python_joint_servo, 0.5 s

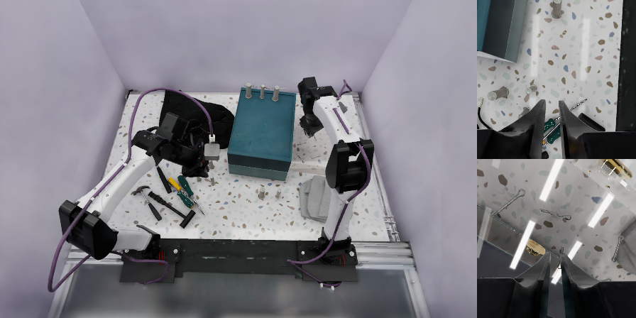R joints 10 116 107 -71 23 71, 418 -267 136, 22 -35 -91, -89 -46 -4, 13. L joints -26 75 70 -59 39 52, 216 107 201, 3 -71 -70, -100 -5 1, 13. Camera -184 -15 979, 50 2 -87, 2 -100 -1
right.servo_j([0.170, 2.027, 1.865, -1.231, 0.394, 1.235])
right.gripper.move(0.013)
left.servo_j([-0.453, 1.314, 1.219, -1.022, 0.676, 0.901])
left.gripper.move(0.013)

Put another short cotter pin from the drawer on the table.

right.servo_j([0.147, 2.067, 1.891, -1.312, 0.347, 1.353])
